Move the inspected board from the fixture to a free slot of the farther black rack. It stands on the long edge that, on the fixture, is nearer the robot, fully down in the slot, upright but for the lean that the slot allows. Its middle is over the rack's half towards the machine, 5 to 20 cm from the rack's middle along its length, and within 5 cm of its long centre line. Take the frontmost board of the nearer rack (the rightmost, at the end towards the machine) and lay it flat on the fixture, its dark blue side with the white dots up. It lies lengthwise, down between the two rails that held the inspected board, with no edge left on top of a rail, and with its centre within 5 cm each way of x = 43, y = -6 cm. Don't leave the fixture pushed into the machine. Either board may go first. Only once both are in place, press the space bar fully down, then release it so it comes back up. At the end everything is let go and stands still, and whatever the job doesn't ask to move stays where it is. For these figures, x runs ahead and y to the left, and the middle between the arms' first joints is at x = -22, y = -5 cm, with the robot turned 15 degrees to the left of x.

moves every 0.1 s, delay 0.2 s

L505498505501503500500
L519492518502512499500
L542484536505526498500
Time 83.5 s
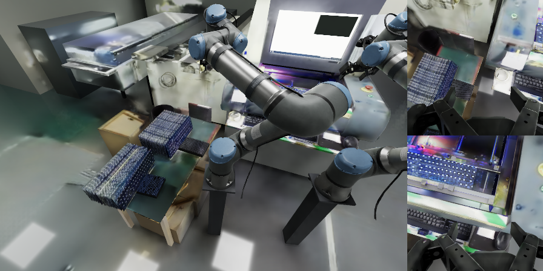C542 R689603474507590544599498489088 L521599491504588548600499493088

L566476552509539497500
L590473560512548496500
L612471561515554495500
L630472554516557493500
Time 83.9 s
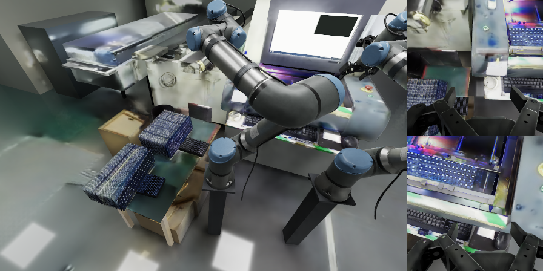C542 R689603474507590544599498489088 L542592507528582549588499452088

L642475542518557491500
L645479527518553489500
L639484512517548489500
L622489500514540489500
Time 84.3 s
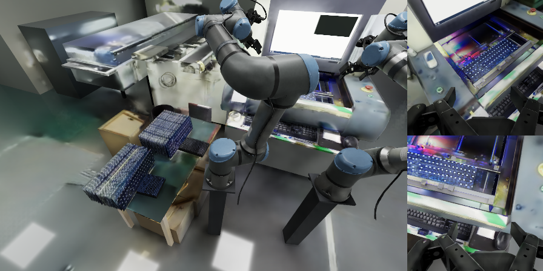C542 R689603474507590544599498489088 L591583524566568532536508407088

L597493494511531491500
L562497493507519493500
L528498497504509497500
L506499499
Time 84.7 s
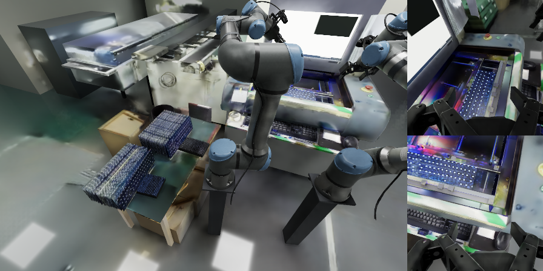C542 R689603474507590544599498489088 L628579523582556509497521402088

L500499501
hold
hold
hold
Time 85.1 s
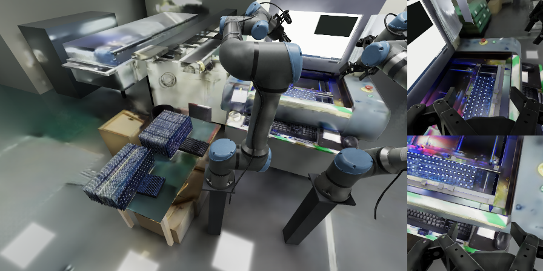C542 R689604474507590544599498489088 L630579523583555508495522403088

R498502502499500501500
R494506507498499503500
R488513515496499507500
R483519523494499511500
R479525530492499515500
R477530536491498518500
R477534541491498521500
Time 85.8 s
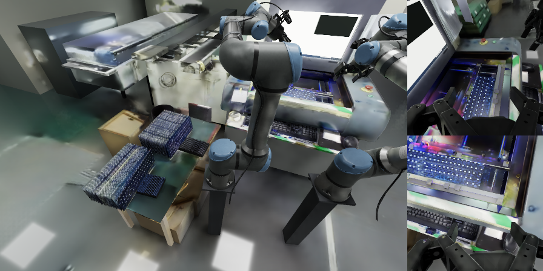C542 R684610481495593537599509490088 L630579523583555508495523403088

R480537545492499523500
R485538548493500525500
R490538550494501527500
R497537550495501528500
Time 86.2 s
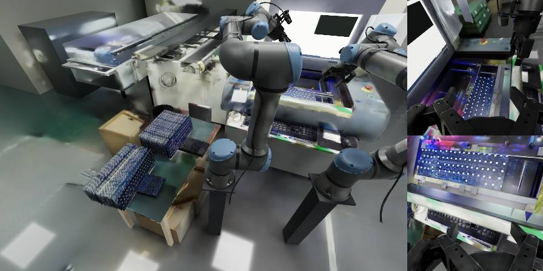C542 R676623496468591527593535489088 L630579523583555508495523403088

R504536547497502529500
R511534544499503528500
R517532539500505526500
R520528534501505523500
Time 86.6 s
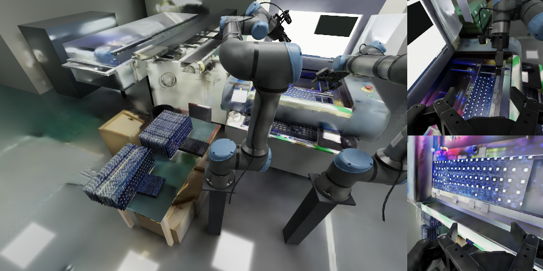C542 R676636513439575523574565485088 L630579523583555508495523403088

R522525528502505521500
R521520522502504517500
R518515515502503513500
R512509509502502508500
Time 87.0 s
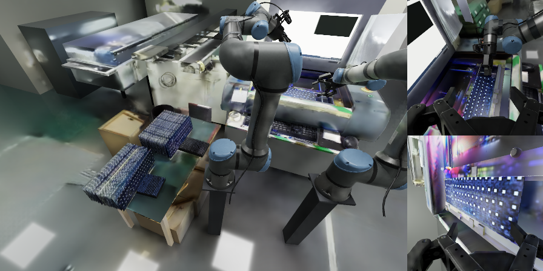C542 R683646524422556529553583482088 L630579523583555508495523403088

R506504504501501504500
R502501502
hold
hold
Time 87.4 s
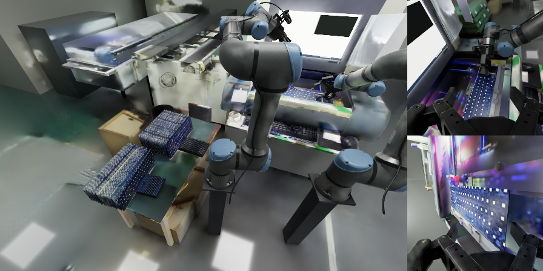C542 R686648526419550531546587482088 L630579523583555508495523403088

hold
R496503502
R492506504
R488509505
R488509504
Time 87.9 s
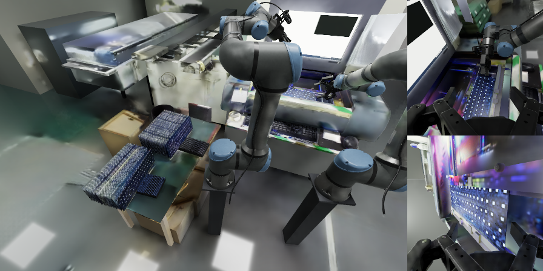C542 R685649527419550531547587482088 L630579523583555508495523403088

R487509504
R487509504
R487509505
R488509504
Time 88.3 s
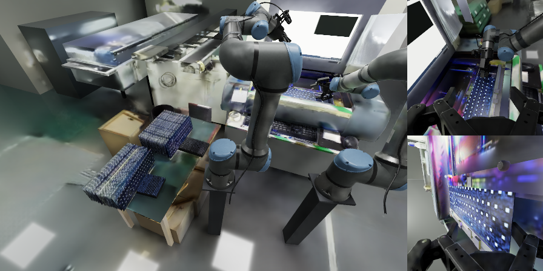C542 R681651529419550531547587482088 L630579523583555508495523403088

R491507503
R493504502
R496496501
R497490500500500501500
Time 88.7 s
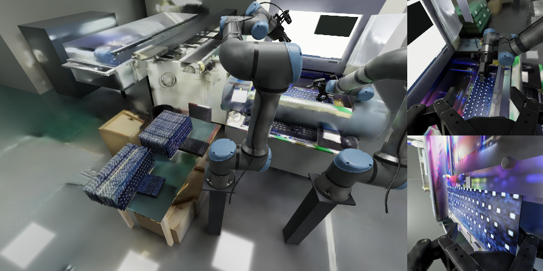C542 R677654530419550531547587482088 L630579523583555508495523403088

R500486499501500503500
R501483499502500504500
R502483499502500504500
R501483499502500504500
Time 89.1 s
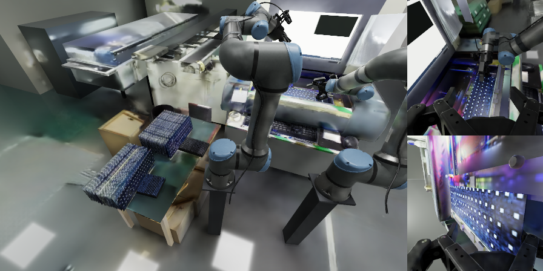C542 R677650530418547531544588483088 L630579523583555508495523403088

R502483500502500504492
R502483499502500505492
R502482499502500505485
R501483499502500505492
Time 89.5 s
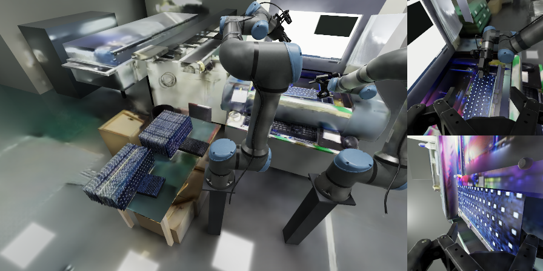C542 R678645530415542532540591485080 L630579523583555508495523403088

R501482500502500504484
R500483500502500504491
R500482500502500505482
R499483500502500505490
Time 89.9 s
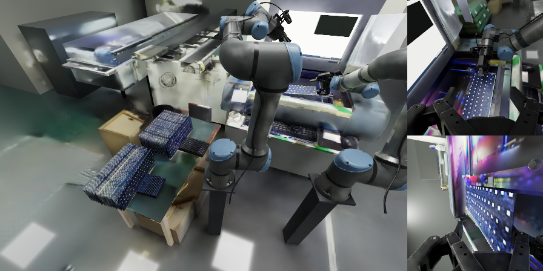C542 R678639530413537533534593486064 L630579523583555508495523403088

R499483500502500504480
R497483500502500503489
R497483501502500503478
R497484501501500503487
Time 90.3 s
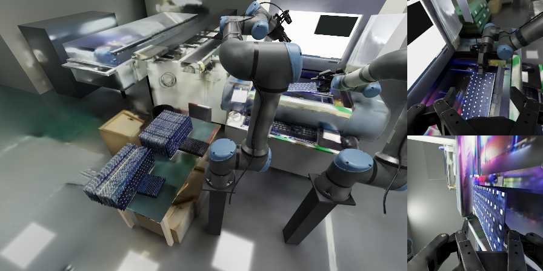C542 R678634530411532533529595488044 L630579523583555508495523403088

R498490501501500501460
R499494500500500500468
R499496500500500500469
R499495500500500500479
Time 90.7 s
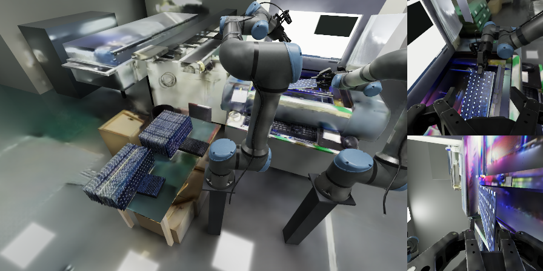C542 R677631530411530534528596489022 L630579523583555508495523403088

R500490499501500500493
R502485499
R503483498
R503482499
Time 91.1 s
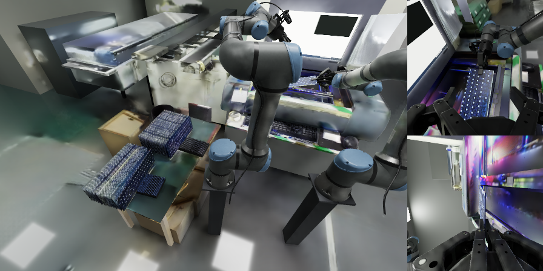C542 R677628530411530534528596489004 L630579523583555508495523403088

R502483498
R503482499
R503482498
R503482499
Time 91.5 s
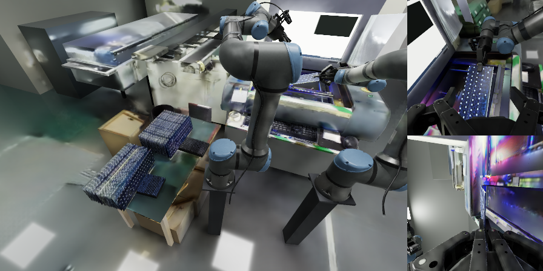C542 R678623530411530534528596489004 L630579523583555508495523403088

R502483498
R503482498
R503482498
R503482499
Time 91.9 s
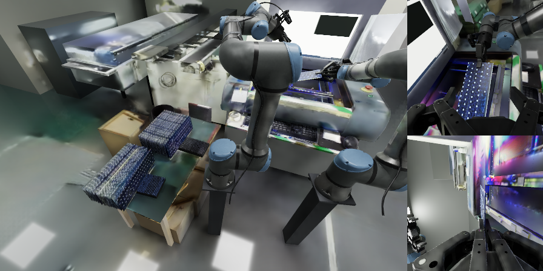C542 R679618529411530534528596489004 L630579523583555508495523403088

R502488499
R501493499
R500497499
R499497500
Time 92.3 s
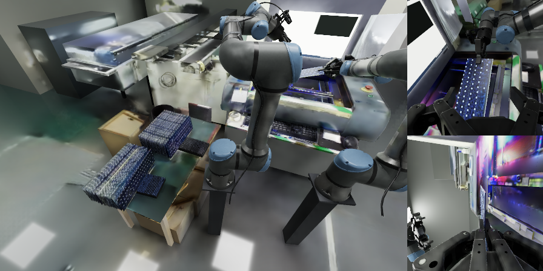C542 R680614529411530534528596489004 L630579523583555508495523403088

R499497500
R500498500
hold
hold
